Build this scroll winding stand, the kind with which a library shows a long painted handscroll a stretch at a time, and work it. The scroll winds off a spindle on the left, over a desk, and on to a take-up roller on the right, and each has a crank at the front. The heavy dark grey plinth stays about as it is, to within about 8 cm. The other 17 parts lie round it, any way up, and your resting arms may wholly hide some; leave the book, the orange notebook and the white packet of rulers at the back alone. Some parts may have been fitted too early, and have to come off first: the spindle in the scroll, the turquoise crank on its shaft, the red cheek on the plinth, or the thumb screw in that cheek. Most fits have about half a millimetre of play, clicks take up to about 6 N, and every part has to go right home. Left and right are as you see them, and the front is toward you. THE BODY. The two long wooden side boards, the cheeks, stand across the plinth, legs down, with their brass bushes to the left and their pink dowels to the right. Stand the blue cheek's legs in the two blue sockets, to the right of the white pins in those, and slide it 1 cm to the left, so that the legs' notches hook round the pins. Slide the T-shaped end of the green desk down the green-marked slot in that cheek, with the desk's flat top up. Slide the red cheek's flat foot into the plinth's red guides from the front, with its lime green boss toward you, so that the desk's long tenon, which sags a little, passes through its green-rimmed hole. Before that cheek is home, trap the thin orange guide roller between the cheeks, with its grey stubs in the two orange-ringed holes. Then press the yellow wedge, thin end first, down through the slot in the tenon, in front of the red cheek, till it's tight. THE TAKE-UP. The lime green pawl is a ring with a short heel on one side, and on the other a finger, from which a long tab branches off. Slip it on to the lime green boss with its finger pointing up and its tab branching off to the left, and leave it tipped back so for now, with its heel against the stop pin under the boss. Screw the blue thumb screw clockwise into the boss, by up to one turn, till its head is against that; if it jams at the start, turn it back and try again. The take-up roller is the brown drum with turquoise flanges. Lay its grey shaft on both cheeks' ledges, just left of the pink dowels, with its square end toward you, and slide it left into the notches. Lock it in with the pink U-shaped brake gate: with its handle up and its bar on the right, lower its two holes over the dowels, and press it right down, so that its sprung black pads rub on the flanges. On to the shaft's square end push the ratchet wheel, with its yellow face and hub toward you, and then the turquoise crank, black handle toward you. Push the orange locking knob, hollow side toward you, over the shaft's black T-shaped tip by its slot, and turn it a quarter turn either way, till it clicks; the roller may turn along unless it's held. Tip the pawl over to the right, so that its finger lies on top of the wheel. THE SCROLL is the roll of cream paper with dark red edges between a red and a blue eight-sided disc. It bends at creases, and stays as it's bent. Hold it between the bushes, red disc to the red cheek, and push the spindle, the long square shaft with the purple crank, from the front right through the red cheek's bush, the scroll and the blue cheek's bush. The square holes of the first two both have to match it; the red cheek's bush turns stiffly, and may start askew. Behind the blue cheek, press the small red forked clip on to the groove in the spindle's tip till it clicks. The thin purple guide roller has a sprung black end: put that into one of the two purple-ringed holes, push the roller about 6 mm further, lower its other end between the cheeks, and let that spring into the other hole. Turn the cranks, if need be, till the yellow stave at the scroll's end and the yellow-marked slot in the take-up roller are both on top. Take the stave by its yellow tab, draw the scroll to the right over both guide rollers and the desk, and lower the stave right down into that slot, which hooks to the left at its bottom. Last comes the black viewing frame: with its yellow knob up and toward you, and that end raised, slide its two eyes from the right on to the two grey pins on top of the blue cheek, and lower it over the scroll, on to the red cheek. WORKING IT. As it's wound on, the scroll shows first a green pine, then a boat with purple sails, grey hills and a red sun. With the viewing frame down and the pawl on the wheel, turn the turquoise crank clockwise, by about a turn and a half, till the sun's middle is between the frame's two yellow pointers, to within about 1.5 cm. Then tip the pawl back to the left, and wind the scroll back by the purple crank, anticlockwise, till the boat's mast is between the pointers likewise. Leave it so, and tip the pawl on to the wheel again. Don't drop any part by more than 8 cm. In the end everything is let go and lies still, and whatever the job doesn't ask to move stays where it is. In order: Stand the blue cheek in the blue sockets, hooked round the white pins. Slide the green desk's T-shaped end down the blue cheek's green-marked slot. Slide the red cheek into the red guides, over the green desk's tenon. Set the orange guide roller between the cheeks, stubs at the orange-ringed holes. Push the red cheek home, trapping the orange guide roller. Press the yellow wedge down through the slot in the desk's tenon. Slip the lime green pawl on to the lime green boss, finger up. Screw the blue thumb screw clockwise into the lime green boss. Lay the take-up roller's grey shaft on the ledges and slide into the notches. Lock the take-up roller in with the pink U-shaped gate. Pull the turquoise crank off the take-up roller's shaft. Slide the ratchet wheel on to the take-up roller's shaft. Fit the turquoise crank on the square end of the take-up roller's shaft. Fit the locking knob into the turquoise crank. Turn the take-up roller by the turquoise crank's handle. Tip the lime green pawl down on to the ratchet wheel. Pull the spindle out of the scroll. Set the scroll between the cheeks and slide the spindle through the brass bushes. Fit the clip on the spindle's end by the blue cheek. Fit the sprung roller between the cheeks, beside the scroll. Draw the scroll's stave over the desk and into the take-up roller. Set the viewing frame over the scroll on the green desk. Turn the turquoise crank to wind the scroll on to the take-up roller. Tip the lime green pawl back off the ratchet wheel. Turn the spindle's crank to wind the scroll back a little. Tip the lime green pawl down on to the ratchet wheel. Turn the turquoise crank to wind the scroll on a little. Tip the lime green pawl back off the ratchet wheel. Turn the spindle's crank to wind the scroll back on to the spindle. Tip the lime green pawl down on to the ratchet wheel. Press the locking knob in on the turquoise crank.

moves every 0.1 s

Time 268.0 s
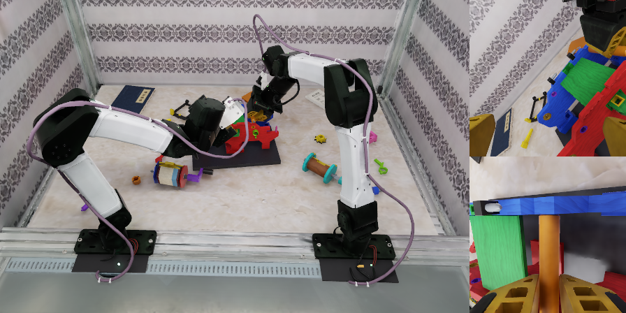C544 R510678482449585515586551505013 L485657460516525596562573471080

L494478493515498525500
L496483493515497524500
L498491493514496524500
L499504493512495524500
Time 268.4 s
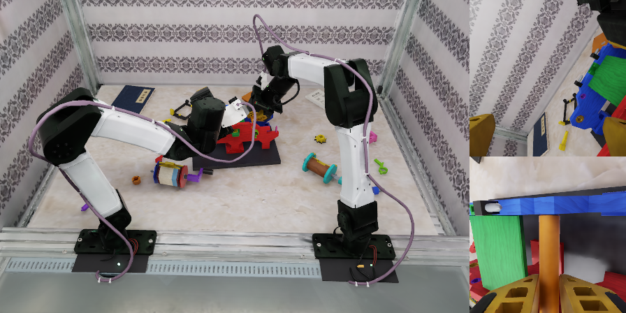C544 R510678482449585515586551505013 L484651461508513599545588485080

L499515493509495524500
L498519492507495521500
L499518492506495518500
L500518491505496515500
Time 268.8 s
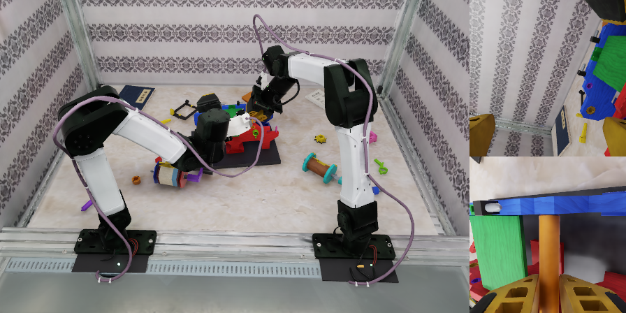C544 R510678482449585515586551505013 L484656461500507600526596493080

L500520492504496514500
L500520491503497512500
L501520491502498511500
L501519491502498509500
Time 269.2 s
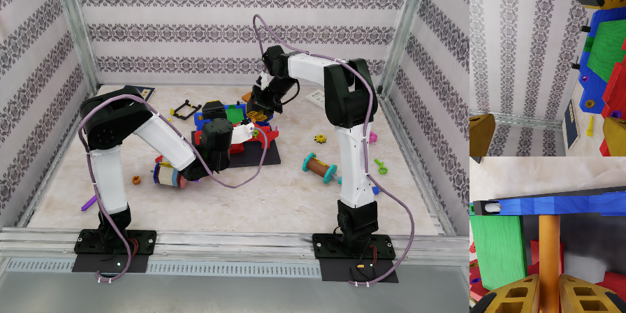C544 R510678482449585515586551505013 L485661461494503600515599498080

L501519491501499508500
L502521491501499508500
L502521491500500507500
L503522491500500507500
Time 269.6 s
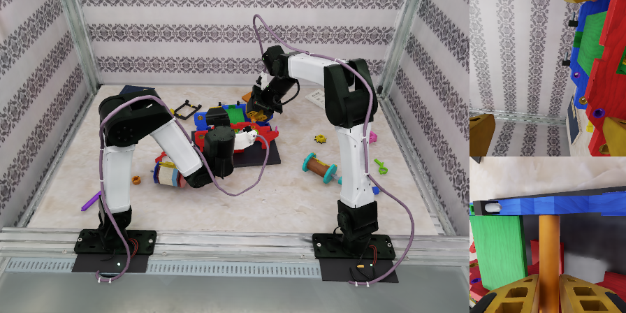C544 R510678482449585515586551505013 L485666462491501600509600500080

L504522491500500507500
L505521491500501506500
L506519492500501505500
L507516493500501503500
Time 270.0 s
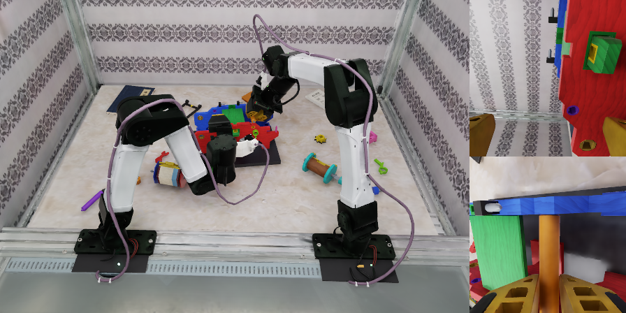C544 R510678482449585515586551505013 L486673462488501599503600500080

L508515494
L509515494500502502500
L510516494
L509512493500502502500
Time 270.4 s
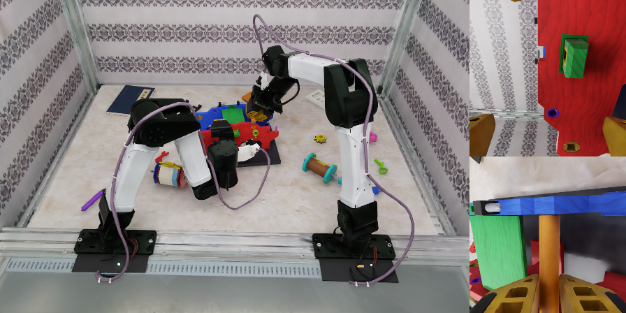C544 R510678482449585515586551505013 L487678462487500599502600500080

L509511493
L508509493
L508510493499502502500
L508512493499502503500
